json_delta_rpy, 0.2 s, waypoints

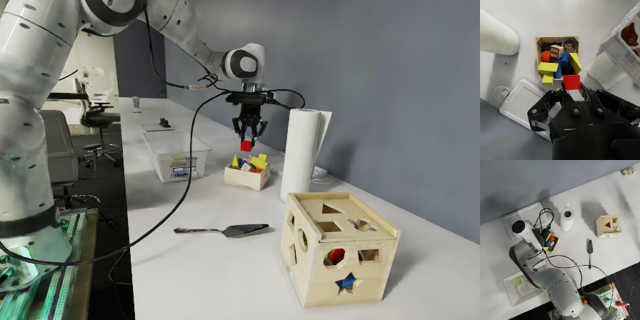R 643 153 126, -7 -6 -100, -66 75 0, 39. Camera 210 -636 350, 43 85 -31, 90 -44 5

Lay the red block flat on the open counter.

{"arm": {"position": {"x": -0.6, "y": -1.1, "z": -1.5}, "rotation": {"roll": -0.1, "pitch": 0.0, "yaw": 0.1}, "grip": 0.00}}
